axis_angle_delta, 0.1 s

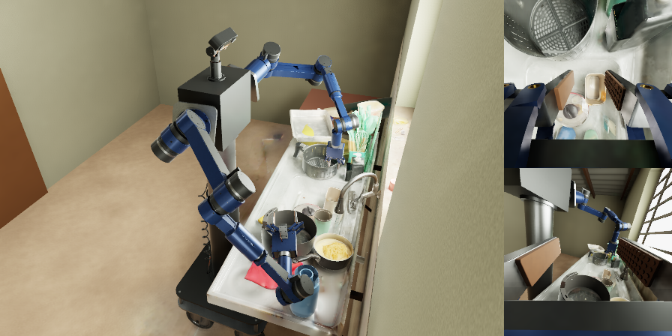R 355 -261 464, -32 94 15, 94 30 17, 72. L 410 428 262, -2 38 -93, 100 5 0, 43. Base. Camera 655 -1290 1397, -32 76 -56, 92 39 0

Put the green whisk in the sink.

right position: 0.0 0.0 0.0; gripper: 7.5
left position: 2.0 2.3 4.5; rotation: 1.00 0.08 -0.02 11.6; gripper: 5.4
base: 0.0 0.0 0.0
